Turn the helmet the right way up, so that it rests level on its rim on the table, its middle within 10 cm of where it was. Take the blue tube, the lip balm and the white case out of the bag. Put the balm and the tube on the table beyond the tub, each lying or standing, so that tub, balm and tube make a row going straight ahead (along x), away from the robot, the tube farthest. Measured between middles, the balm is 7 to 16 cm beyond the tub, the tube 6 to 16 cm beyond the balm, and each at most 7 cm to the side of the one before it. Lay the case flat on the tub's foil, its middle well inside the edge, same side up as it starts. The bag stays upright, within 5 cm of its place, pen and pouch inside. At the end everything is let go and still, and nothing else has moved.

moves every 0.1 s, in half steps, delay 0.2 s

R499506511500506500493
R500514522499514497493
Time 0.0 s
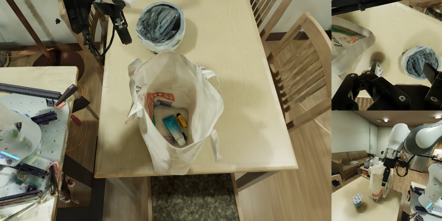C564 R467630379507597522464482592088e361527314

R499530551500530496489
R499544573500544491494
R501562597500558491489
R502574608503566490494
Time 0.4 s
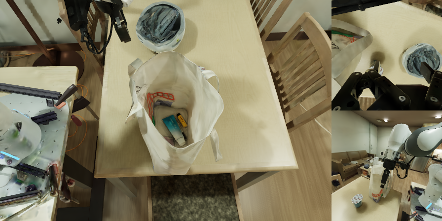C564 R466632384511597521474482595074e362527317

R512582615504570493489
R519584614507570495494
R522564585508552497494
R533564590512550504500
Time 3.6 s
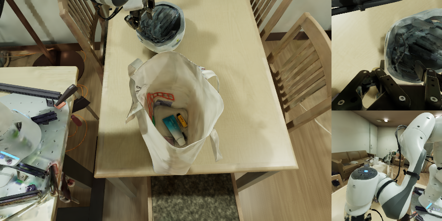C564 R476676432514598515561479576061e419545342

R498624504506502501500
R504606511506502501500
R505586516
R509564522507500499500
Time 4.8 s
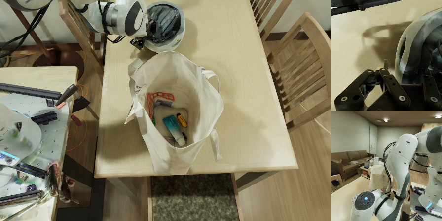C564 R477704433514598515562479575040e428560354

R498500499503500499469
R496502496500500500475
R494504495499500502475
R494504495499500502475
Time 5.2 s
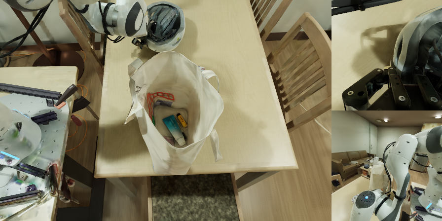C564 R478703434515597518562477575024e428560354

R494504495
R494504495
R494504495
R494504495
R494502495
R494502495
R494502495
R494502495
R496502496
R496502496
R496502496
R496502496
R496502496
R496502496
R496502496
R496502496
R496502496
R502488492491492504490
R508474488484486510490
R522450482471466517490
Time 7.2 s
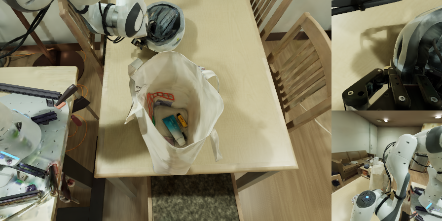C564 R477703434514597518562477575024e429560352

R540430482465452521490
R561424486467436517490
R578424496476428513490
R591436514487422507490
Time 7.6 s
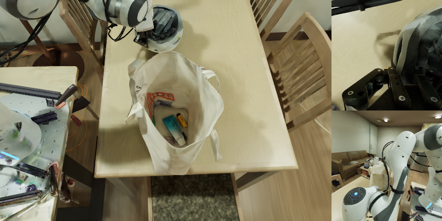C564 R479697427502600502546497589024e431559348

R598446529496418504490
R601458539499416502490
R606464544500414500490
R609468550499414497490
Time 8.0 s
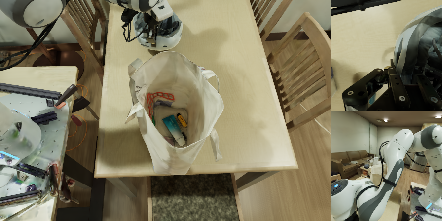C564 R487691425498600493507507599024e434561346

R609468555500414496490
R607470563499414493490
R605470568500414491490
R598470576500414491490
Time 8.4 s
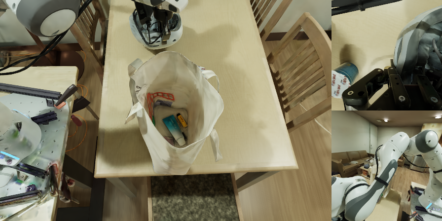C564 R497690427500600490463509593024e437567347

R594468580498414490490
R587468586499414488490
R581468588500414487490
R573462590500416482490
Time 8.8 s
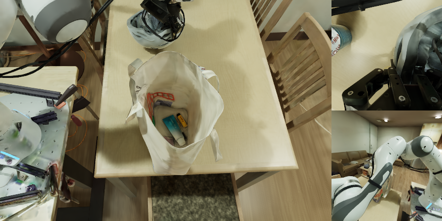C564 R505689434506599490427511568024e439574351

R567454589497418479490
R555432586495426462490
R547412584493432447490
R536394576494442432490
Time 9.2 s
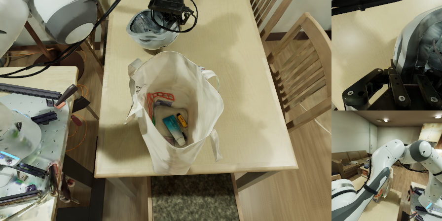C564 R510687443516598492407518532024e438577355

R523378561494450423490
R511368541495462415490
R502362528499470412490
R492364516503476410490
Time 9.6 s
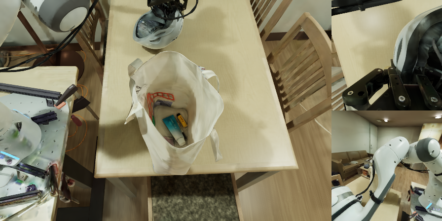C564 R512679454549587496413549504024e432572360

R485366513507478410490
R477372511511482411490
R471376508513486411490
R465386507513490411490
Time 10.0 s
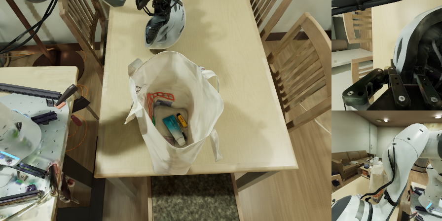C564 R510668455581558502442581494024e421563365

R461394512514492409490
R456414516516492410490
R455430522516492410490
R455462527516492410490
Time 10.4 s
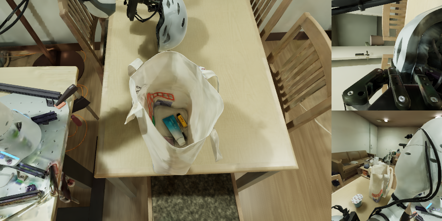C564 R504659452598518505482598495024e411562372

R455488531514492409490
R460510536513490419490
R466522541513490428490
R481520547512492450490
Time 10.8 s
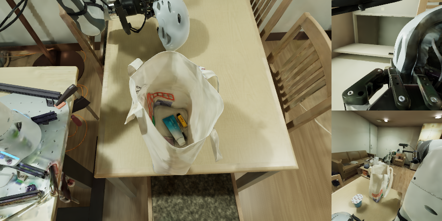C564 R495660449597477507523597498024e406574383

R493512550512494468490
R502494550512494481490
R508486547512494490490
R496490540511494510514
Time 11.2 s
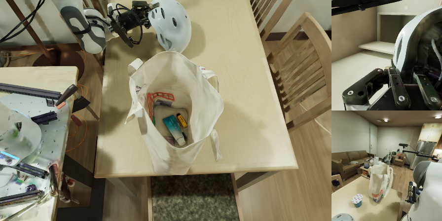C564 R491666450591459508541591499024e403590390

R479496534509494527514
R470508519526492542528
R467512499543492553521
R474512480560494555527
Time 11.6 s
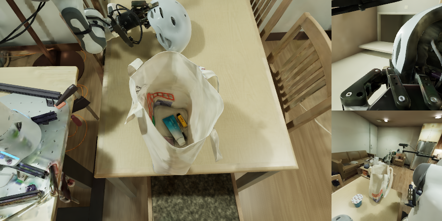C564 R489669452593464508536593502039e403589389

R483510471568496552518
R488520470573500546525
R487530471575504542516
R486540475576508540522
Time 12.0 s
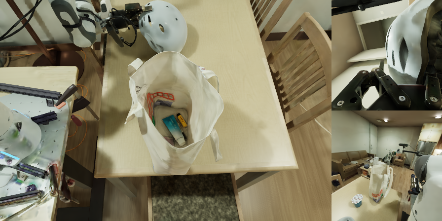C564 R485674447599486503512594530066e405581386

R484546479577510538515
R481550484577514538506
R479550487577518538500
R477554493578524537500
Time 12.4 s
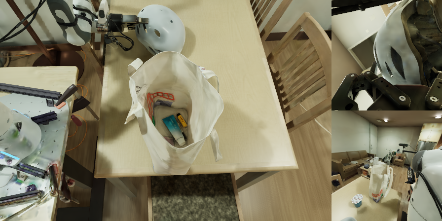C564 R482683441600504496499579561088e409577383

R474558498576530536500
R469564504572534538500
R464568509570536539500
R462574517559538543500
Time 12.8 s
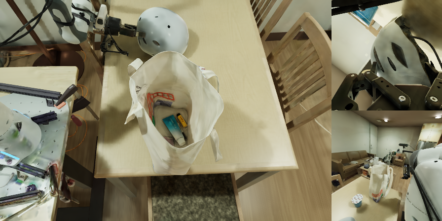C564 R477693436597523487498554584088e412576380

R460574522549538545500
R467572526538534548500
R472568529530530551500
R487546531524520537500
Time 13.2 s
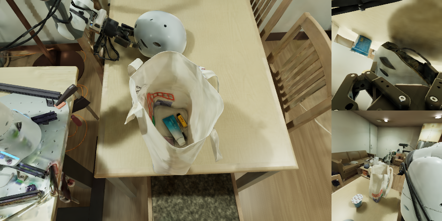C564 R469705433586546479505533594088e417576378

R502524532516512521500
R508508533511506510500
R507500535508504506500
R506498537508504506500
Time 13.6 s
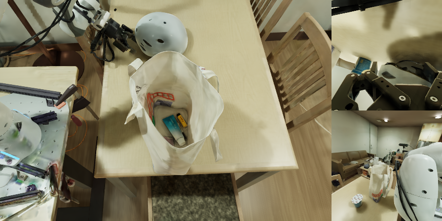C564 R467710433577559476508528596088e420577375

R509496536507504504500
R512494530505502503500
R508498520
R502504510
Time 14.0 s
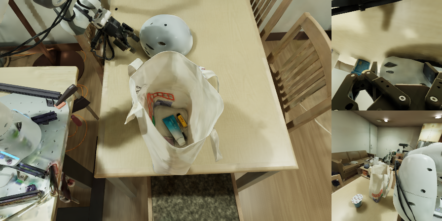C564 R467710436576561477510524596088e421577375

R499506502
R498506499
hold
hold
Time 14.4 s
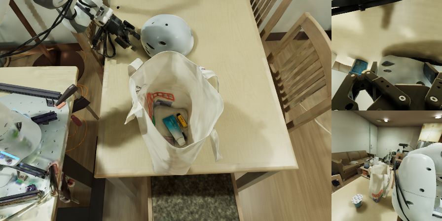C564 R467710437575562477509524597088e421578375

hold
R501496498
R504496497
R504496497
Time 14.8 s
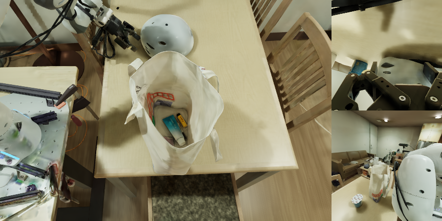C564 R467711437575562477509525596088e421578376

R503496499
R501496498
R500496500
R500496500
R477500497504500513500
R455504496509500527500
R440488490513500542500
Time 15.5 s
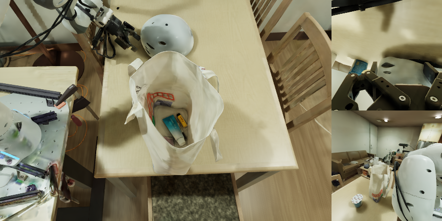C564 R467711438575563477509525597088e421577375

R433468482515500550500
R441438466516502544500
R451416451514502534500
R455390424515506519500
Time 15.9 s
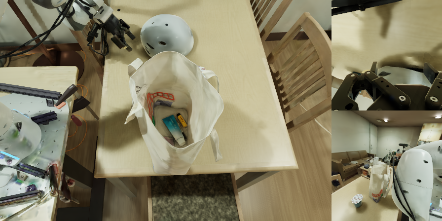C564 R458711439559579482505519598088e422571369

R457372403513510509500
R460358384514514503500
R466348371516516499500
R475344362517520497492
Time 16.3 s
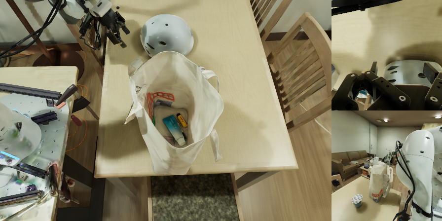C564 R454696432550586486507511599088e420556357

R483344355515522496492
R492348351515522496487
R499350350513520497493
R509352348512522499488
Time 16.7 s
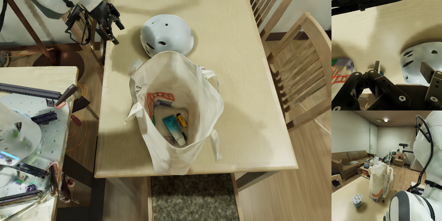C564 R451676418545589490518501598078e403538342

R517354345510522498493
R526358345509522500489
R529366347510524503494
R532378351510524507489
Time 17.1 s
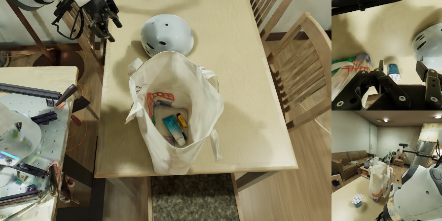C564 R455655401539592492531495595063e375528329

R532392351509524513493
R537408351506526519487
R541422355506526523492
R553438359506526528494
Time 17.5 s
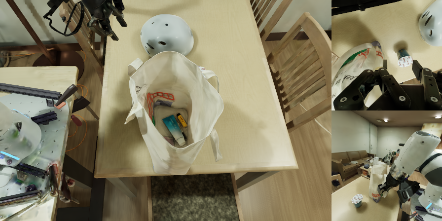C564 R464635381534594497544487589050e357528317

R563446364506526532500
R580462368505528534500
R591476371504528536500
R604494377503526539500
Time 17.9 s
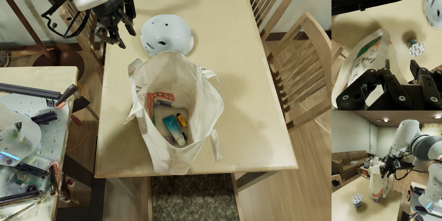C564 R474623361524597500557486581044e356528312

R613508382502526541500
R615518390502524541500
R614524396500524540500
R595526418500518536500
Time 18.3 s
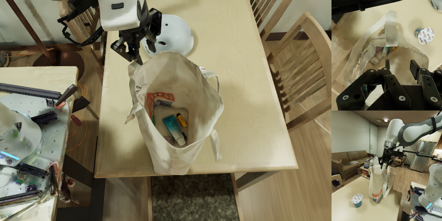C564 R490619343511599504569489572044e368527314

R575524439498514530500
R544522466497508523500
R517518484497504519500
R499514493496502516500
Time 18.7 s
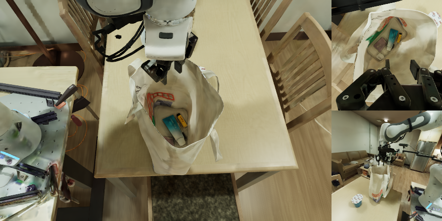C564 R504621332502600505575495565044e384527316

R489512495496502513500
R486512493496502513500
R485514495496502513500
R489514495496502512500
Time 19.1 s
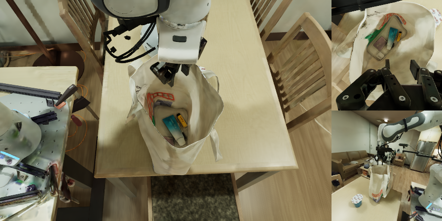C564 R505621332499600505576497565044e389527317

R496512496496502507500
R499508497
hold
hold
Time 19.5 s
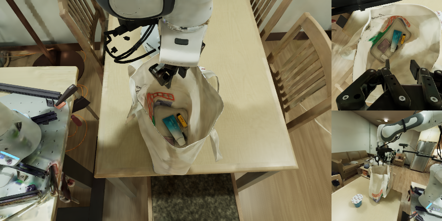C564 R503623331495600504576501565044e390528318

R499496497
R497496496
R497498496
R497498496
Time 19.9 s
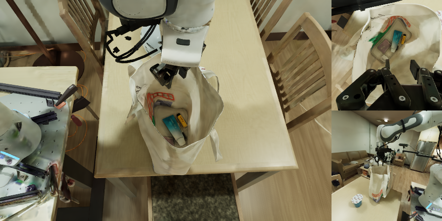C564 R504623331494600504576502564044e391528318

R497498496
R497498496
R496498498
R496498498
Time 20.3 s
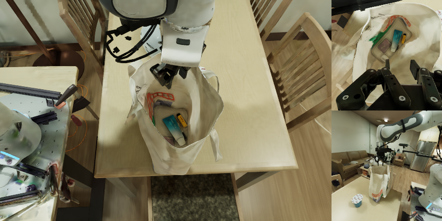C564 R504623331494600504576502564044e391528318

R496498500
R496498500
hold
hold
R496502500
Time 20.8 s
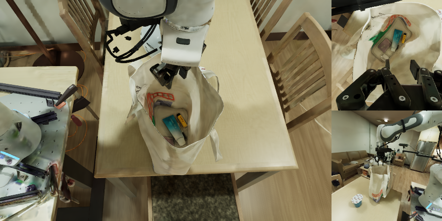C564 R504622331495600503576502564044e391528318

R496502500
R497504501
hold
hold
hold
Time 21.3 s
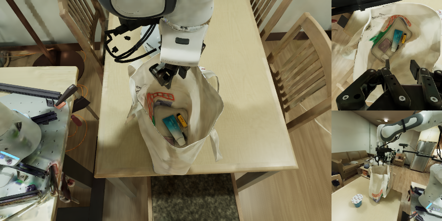C564 R503623331494600503576502564044e391528318

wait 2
R496518503499500506500
R492536503498500513500
R484570505497502523500
R482596509497502532500
R486616511501500538500
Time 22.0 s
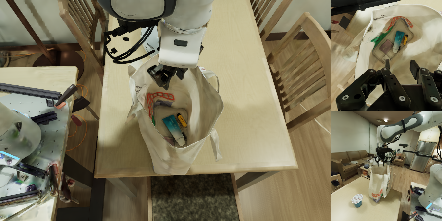C564 R501625331490599503576506564044e393528318

R488622514504498540500
R496616518512494535500
R501608521520492532500
R505598521525488526500
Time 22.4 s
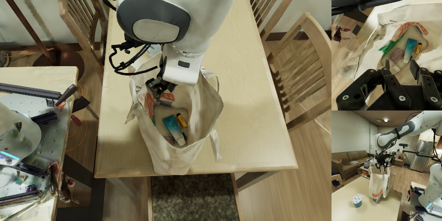C564 R495642331473596501574520564044e402531320

R509590518529488523500
R514586516530488517500
R518582518531486513500
R521576520529488510500
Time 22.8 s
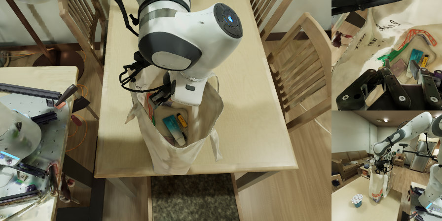C564 R493656332462592508568522570044e413536321

R527572522529488505500
R533570523526490502500
R538570523525490499500
R538570521522492496500
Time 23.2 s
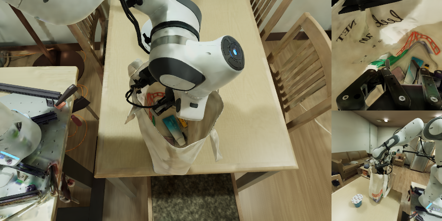C564 R492666334456589515563518576044e420541321

R538572521521492493500
R537572521519494489513
R536572518518494487513
R534572517517494484519
